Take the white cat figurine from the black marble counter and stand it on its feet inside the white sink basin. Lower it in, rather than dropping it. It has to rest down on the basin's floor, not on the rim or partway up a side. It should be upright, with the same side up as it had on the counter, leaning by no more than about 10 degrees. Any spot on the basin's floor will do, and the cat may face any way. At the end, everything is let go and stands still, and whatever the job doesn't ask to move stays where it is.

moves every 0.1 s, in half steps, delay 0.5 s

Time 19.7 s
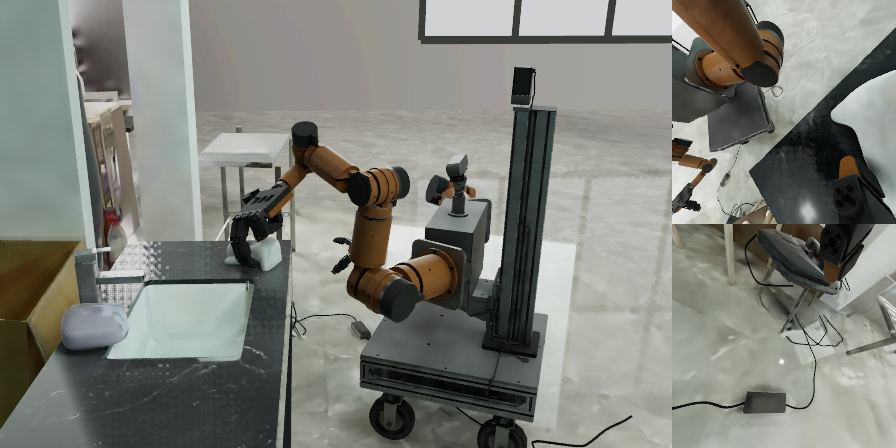C520 R500818983427568510482495402150e602791948 L447685705520597511504510401088e523638703 E500512

hold
hold
hold
L500492500
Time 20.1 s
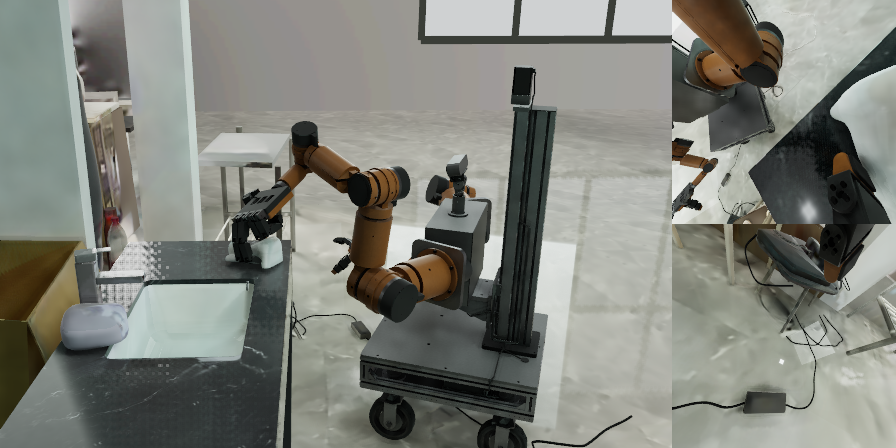C520 R500818983427568510482495402150e602791948 L447685704520597511504511401065e523638702 E500512

L500484500
L497466497
L496452495
L497458491
L495464487
L497480491
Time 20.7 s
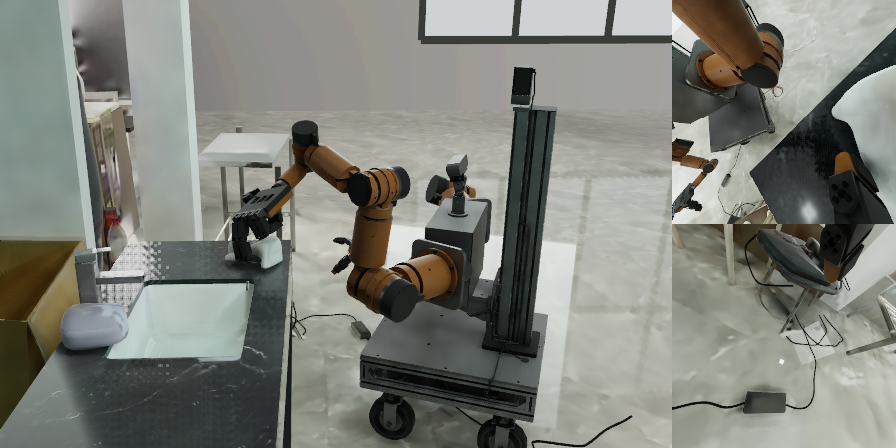C520 R500818983427568510482495402150e602791948 L447683704520597511504511401066e523638702 E500512

L497496499
hold
hold
L497498486
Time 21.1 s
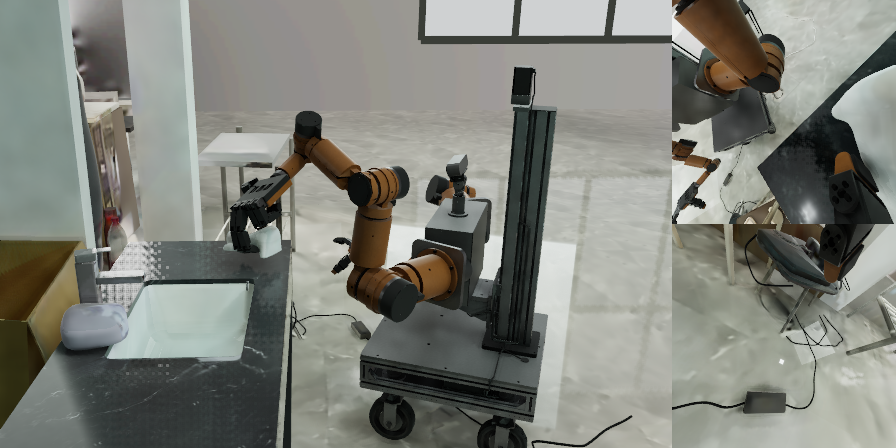C520 R500818983427568510482495402150e602791948 L446674702520597511504510401066e523638703 E500512

L493498473
L485496450
L479492429
L473492410502496499500
L469492399504492499500
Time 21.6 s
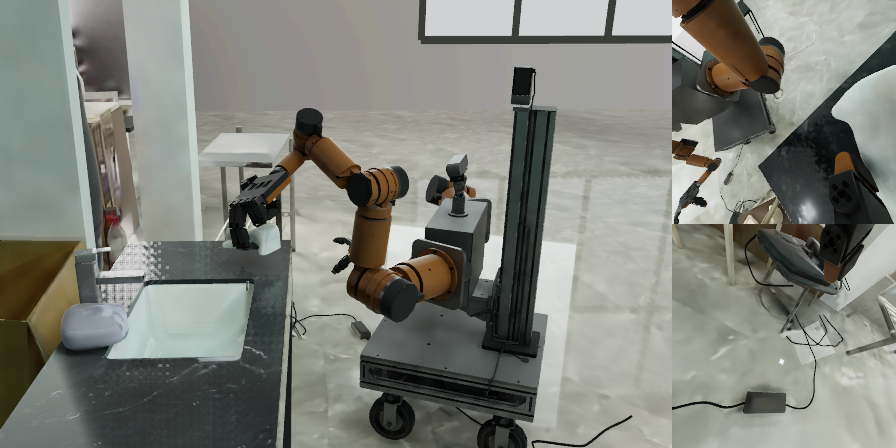C520 R500818983427568510482495402150e602791948 L445674701520597511504510401066e523638701 E500512

L467492395504492499500
L466494391504490499500
L466498391503488497500
L465500394503488497500
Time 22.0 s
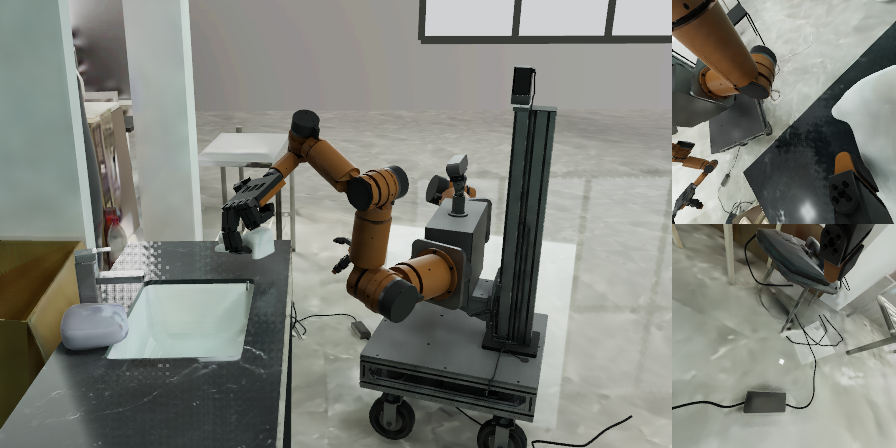C520 R500818983428568510482495402150e603791948 L441672686520597511505510401066e521639694 E500512

L464504392506488498500
L464510392505488496500
L466524396505486496500
L465534400505486496500
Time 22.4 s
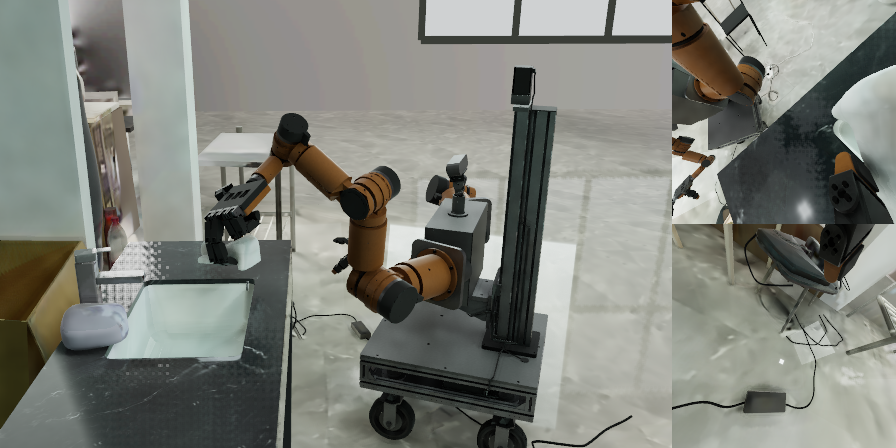C520 R500818983428568510482495402150e603791948 L434670663521597515512512402066e516642684 E500512

L473552423503488497500
L480568443503488497500
L488588460503492497500
L491606474
